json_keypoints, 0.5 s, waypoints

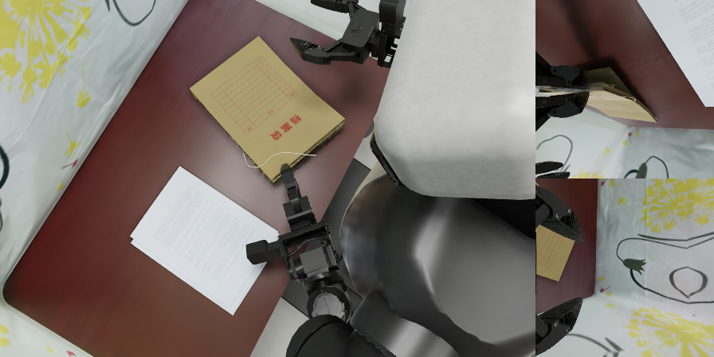R 376 -237 232, 95 14 -27, 14 -99 1, 92. L 227 -3 64, 66 -57 -49, 49 -17 86, 4. Camera 158 168 920, 10 -14 -98, -81 -59 0
{"right": {"points": [262.1, -253.9, 265.0, 368.3, -181.9, 231.8, 384.6, -293.1, 232.9]}, "left": {"points": [148.0, 65.6, 122.8, 233.1, -4.8, 74.4, 221.7, -0.8, 54.3]}}

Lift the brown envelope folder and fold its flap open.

{"left": {"points": [145.7, 67.3, 121.4, 231.0, -3.7, 74.7, 221.5, -1.0, 57.4]}}
